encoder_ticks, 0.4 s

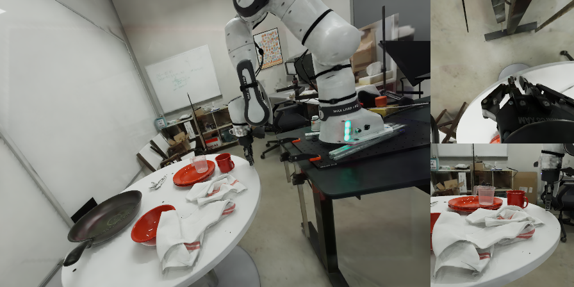R joints -17 29 -1 -153 -8 182 1, 369 -105 19, 1 0 -100, 18 98 0, 22. Camera 354 685 428, 20 -93 -30, -95 -11 -30
1856,2374,2034,308,1955,4121,2055,22

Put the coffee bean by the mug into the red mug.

1858,2386,2034,316,1953,4124,2062,22
